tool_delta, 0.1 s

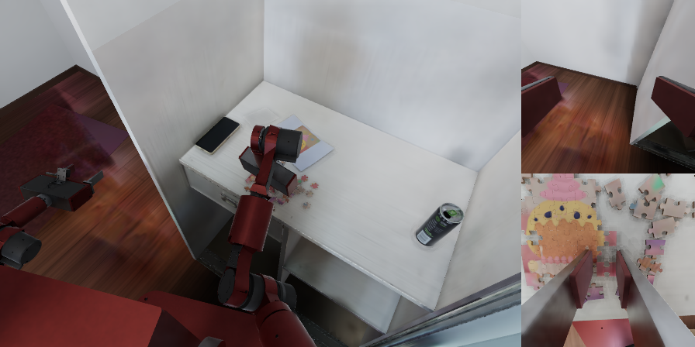R 38 781 510, 15 97 20, 79 0 -61, 23. L -536 757 544, 23 40 89, 97 -1 -25, 92. Camera 802, 0 81 58, 100 0 0

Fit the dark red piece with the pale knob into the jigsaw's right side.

R502500503500500500489 L501498500500500500499
